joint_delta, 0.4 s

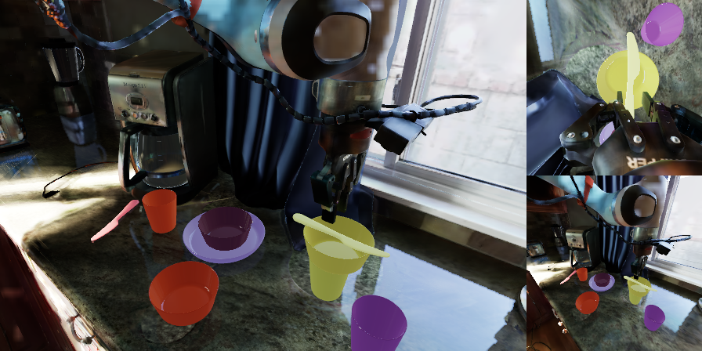R joints -19 17 -1 -97 0 115 -111, 613 -213 182, 0 0 -100, -100 -3 0, 37. Camera 193 -407 481, 68 57 -47, 64 -76 1

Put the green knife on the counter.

R499508502475499532493499
